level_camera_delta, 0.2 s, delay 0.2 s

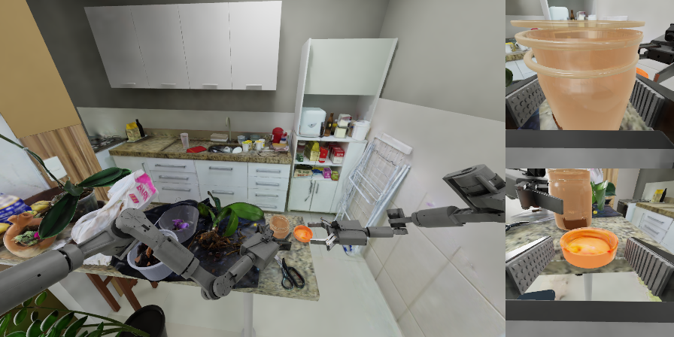R 243 573 512, -96 21 17, 17 0 99, 78. L 118 547 505, 60 21 78, 79 0 -61, 77. Base. Camera 594, 0 47 88, 100 -1 0

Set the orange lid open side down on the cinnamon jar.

R467504505500499501503 L500500500500500500490 B500500499
